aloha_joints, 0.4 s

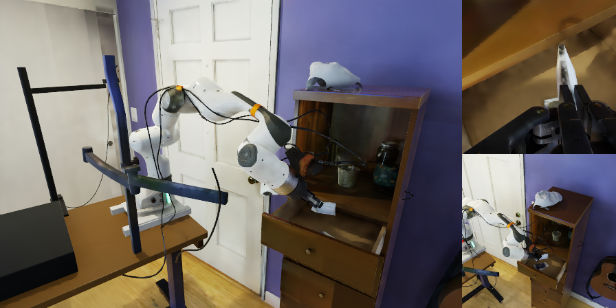R joints -77 38 -9 -83 68 119 78, 748 245 -355, 17 78 -61, 96 -26 -6, 8. Camera 1202 -466 77, -75 58 -31, 61 79 0
[-1.340, 0.655, -0.165, -1.454, 1.185, 2.070, 1.356, 0.09]

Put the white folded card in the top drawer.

[-1.235, 0.644, -0.174, -1.594, 1.213, 2.327, 1.369, 0.00]
